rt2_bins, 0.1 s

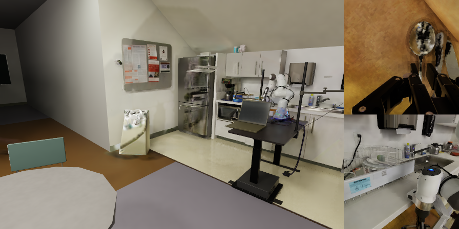R 326 364 -142, 0 0 -100, -70 72 0, 20. Camera -3007 -694 587, 71 67 -23, 69 -73 0

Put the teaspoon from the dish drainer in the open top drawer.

0 128 128 130 128 128 128 181
